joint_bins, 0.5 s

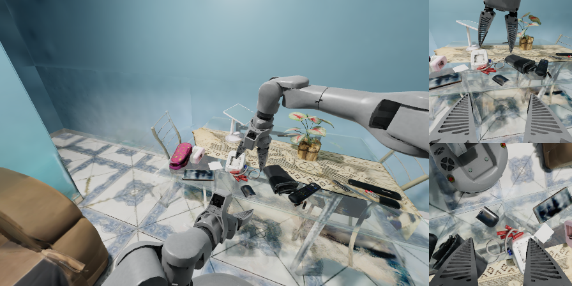R joints 13 -36 -85 -71 -12 19 78, 499 -137 148, 18 8 -98, 55 82 17, 109. L joints 84 28 36 -144 -30 50 31, 306 -54 103, 78 -41 -47, -47 -88 0, 119. Base. Camera -119 24 604, 87 -1 -50, -1 -100 1

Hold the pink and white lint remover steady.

128 128 128 128 128 128 128 231 128 128 128 128 128 128 128 253 148 131 134
